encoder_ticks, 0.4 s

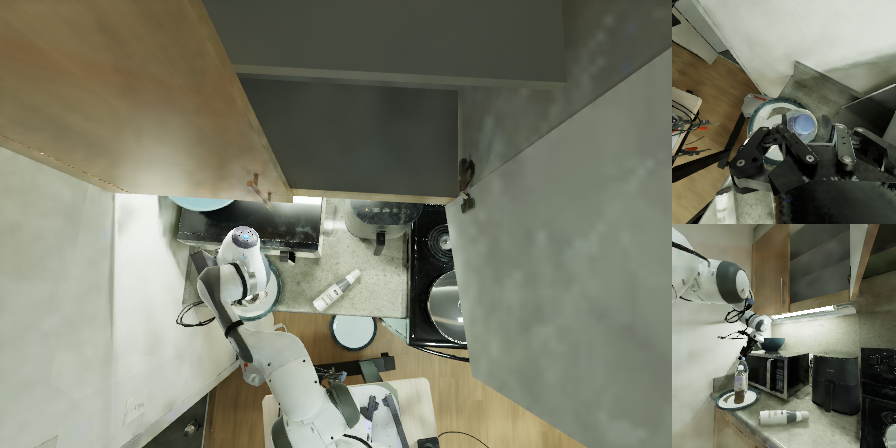R joints 11 32 11 -76 27 105 84, 625 352 253, -20 48 -86, 94 34 -3, 59. Camera 533 -22 1406, 19 -3 -98, -14 -99 1
2179,2413,2168,1178,2352,3245,3009,59

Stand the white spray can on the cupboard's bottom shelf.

2169,2355,2156,1156,2320,3203,2990,59
